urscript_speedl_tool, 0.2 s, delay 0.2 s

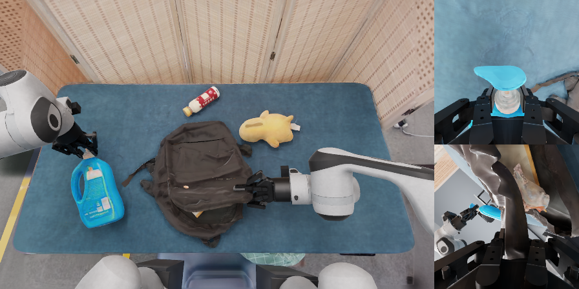R 67 748 162, -96 26 4, 14 65 -74, 9. L -443 732 287, 5 99 -16, 96 0 26, 33. Camera 878, -1 92 40, 100 1 0

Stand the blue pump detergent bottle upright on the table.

speedl(in_tool([0.000, 0.000, 0.000, 0.00, 0.00, 0.00]), a=5) # right
rq_move(255) # right
speedl(in_tool([0.020, -0.002, -0.114, -0.01, 0.57, 0.39]), a=5) # left
rq_move(255) # left
